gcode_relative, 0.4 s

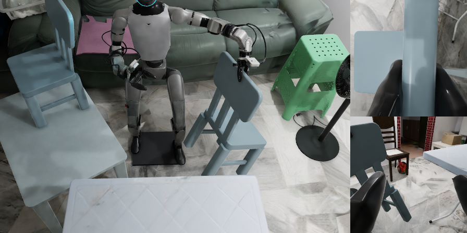R 300 -2 909, 54 84 3, 84 -54 -1, 72. L 267 444 891, 60 -1 -80, 30 -92 24, 23. Camera 1338 34 2011, -61 5 -79, 4 100 3

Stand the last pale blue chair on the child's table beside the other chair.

T1 G91 G1 X0.0 Y0.0 Z0.0 A0.0 B0.0 C0.0 S72.8
T2 G91 G1 X37.5 Y-33.9 Z25.0 A0.1 B-0.1 C-5.2 S0.0
